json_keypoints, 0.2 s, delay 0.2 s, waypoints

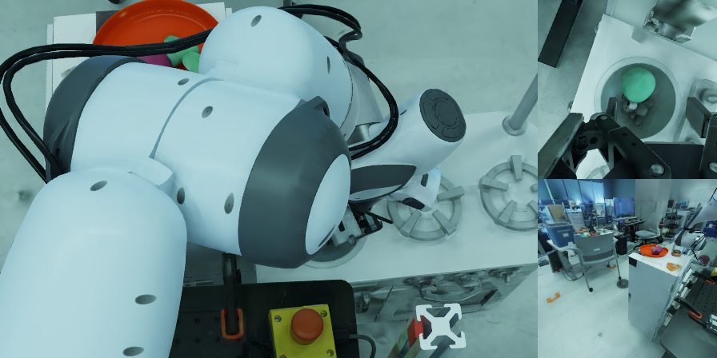R 492 -272 -231, 5 33 -94, 90 40 19, 71. Camera 64 -173 822, 42 -1 -91, -2 -100 0
{"arm": {"points": [486.0, -311.9, -118.3, 451.2, -290.3, -239.9, 532.7, -254.0, -222.9]}}

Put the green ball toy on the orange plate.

{"arm": {"points": [501.5, -313.1, -152.7, 465.8, -288.8, -273.6, 549.5, -256.2, -257.4]}}
